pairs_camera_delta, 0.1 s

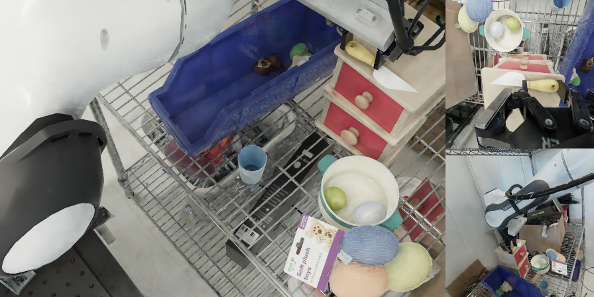R 205 -142 807, 9 49 87, -74 -55 39, 55. Camera 885, 0 -45 -89

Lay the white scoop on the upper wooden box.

position x=+6 y=-10 z=+0 rotation rx=+1.8 ry=+0.2 rz=-2.1 grip=-13
